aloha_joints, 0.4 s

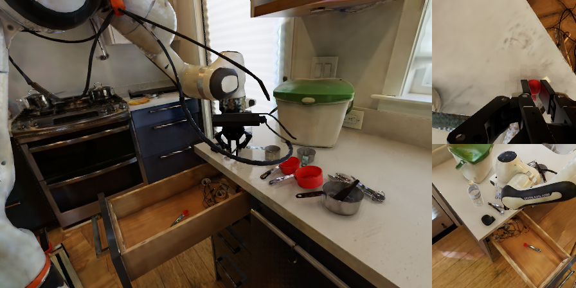R joints -16 20 15 -110 -5 130 -36, 616 -22 27, -2 0 -100, -60 80 1, 18. Camera 85 -458 386, 65 64 -41, 67 -73 -8
[-0.276, 0.351, 0.256, -1.926, -0.087, 2.273, -0.628, 0.21]

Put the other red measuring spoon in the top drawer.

[-0.267, 0.317, 0.255, -1.865, -0.070, 2.193, -0.572, 0.00]
